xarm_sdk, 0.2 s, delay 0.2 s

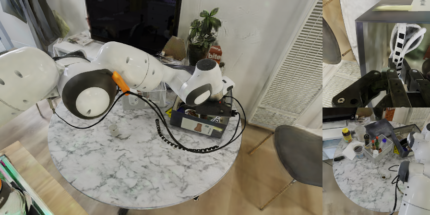R 803 -354 98, 36 -22 -91, -18 94 -30, 14. Camera 131 -473 735, 59 41 -70, 59 -81 3
arm.set_servo_cartesian([802.9, -353.9, 97.9, -161.6, 17.4, -163.6])
arm.set_gripper_position(131)

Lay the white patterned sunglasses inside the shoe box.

arm.set_servo_cartesian([812.0, -353.1, 65.6, -161.9, 19.0, -163.1])
arm.set_gripper_position(0)
